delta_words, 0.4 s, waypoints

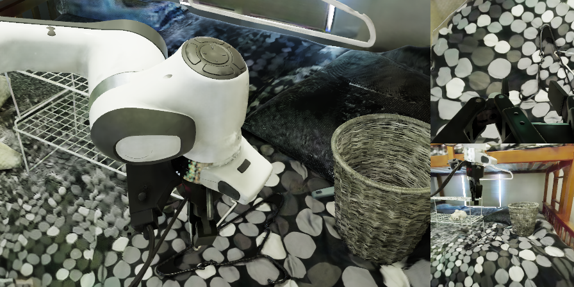R -30 583 531, -9 98 20, -17 -21 96, 50. Camera 968, 0 62 79, 100 0 0

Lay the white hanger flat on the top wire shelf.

R right 38 up 37 away 126 tipaway 29 cw 11 tipright 5 close 1
